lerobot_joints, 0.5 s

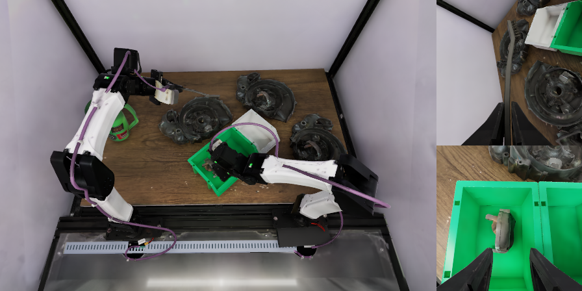R joints 61 79 44 -20 15 17, 203 -23 111, 50 36 -78, 62 -78 4, 37. L joints -12 98 97 -47 47 98, 399 99 308, 31 -80 -52, -63 23 -74, 6. Camera -141 -13 916, 46 -1 -89, -6 -100 -2
{"right_j1.pos": 61.3, "right_j2.pos": 79.1, "right_j3.pos": 44.4, "right_j4.pos": -19.5, "right_j5.pos": 15.3, "right_j6.pos": 17.1, "right_grip.pos": 43, "left_j1.pos": -11.7, "left_j2.pos": 98.4, "left_j3.pos": 97.1, "left_j4.pos": -46.8, "left_j5.pos": 46.9, "left_j6.pos": 98.2, "left_grip.pos": 7}

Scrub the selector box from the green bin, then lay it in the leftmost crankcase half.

{"right_j1.pos": 64.1, "right_j2.pos": 81.2, "right_j3.pos": 41.1, "right_j4.pos": -10.5, "right_j5.pos": 18.9, "right_j6.pos": 19.3, "right_grip.pos": 43, "left_j1.pos": -11.7, "left_j2.pos": 98.4, "left_j3.pos": 97.1, "left_j4.pos": -46.8, "left_j5.pos": 47.0, "left_j6.pos": 98.2, "left_grip.pos": 0}
